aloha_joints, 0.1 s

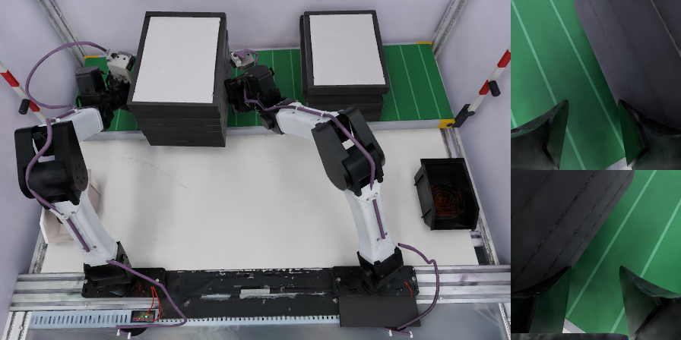R joints 32 126 87 14 0 3, 512 28 99, 75 50 -42, 53 -85 -6, 53. L joints 8 111 68 12 31 12, 516 301 105, 80 -40 -45, -41 -91 9, 53. Camera -177 -51 953, 46 3 -89, 0 -100 -4
[0.147, 1.943, 1.192, 0.204, 0.535, 0.216, 0.64, 0.564, 2.203, 1.520, 0.241, -0.007, 0.047, 0.64]

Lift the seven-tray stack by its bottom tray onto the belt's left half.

[0.127, 2.130, 1.492, 0.038, 0.741, 0.237, 0.65, 0.595, 2.399, 1.891, 0.156, -0.078, 0.089, 0.65]
